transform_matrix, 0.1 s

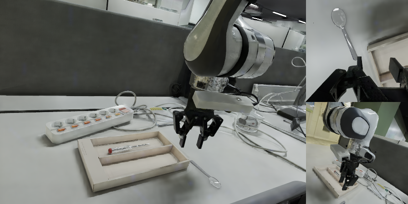R 405 -14 81, -3 -1 -100, 33 95 -2, 49. Camera 44 357 370, 80 -49 -35, -45 -87 18
matrix: -0.945 0.326 -0.028 0.405 0.326 0.945 -0.008 -0.014 0.024 -0.016 -1.000 0.081; gripper: 0.049

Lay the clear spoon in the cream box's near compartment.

matrix: -1.000 -0.001 -0.002 0.369 -0.001 1.000 -0.005 -0.047 0.002 -0.005 -1.000 0.077; gripper: 0.048
